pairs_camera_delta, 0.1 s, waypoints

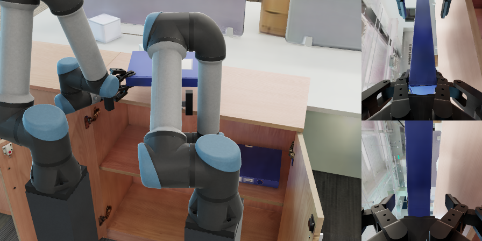R -37 -141 1693, 0 -55 83, 0 83 55, 85. L -189 -158 1712, 76 -36 54, 0 83 55, 35. Camera 1336, 0 -83 -55

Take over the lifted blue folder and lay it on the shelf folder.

R: position x=-2 y=-2 z=+2 rotation rx=+0.0 ry=+0.5 rz=+0.6 | L: position x=+0 y=+0 z=-1 rotation rx=+0.0 ry=+0.5 rz=+0.3 grip=-34
